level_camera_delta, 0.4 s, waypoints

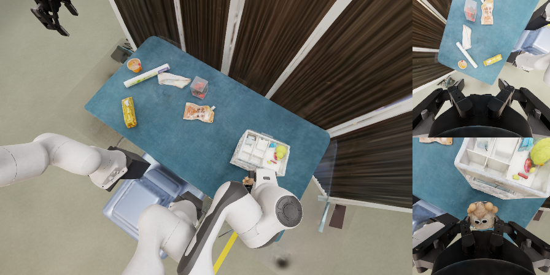R 192 736 -34, 0 99 12, 100 1 -4, 51. L -476 459 527, 0 100 0, -15 0 -99, 85. Camera 976, 0 97 24, 100 0 0

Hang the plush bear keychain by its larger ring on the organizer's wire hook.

R509504504500499500460 L500500500
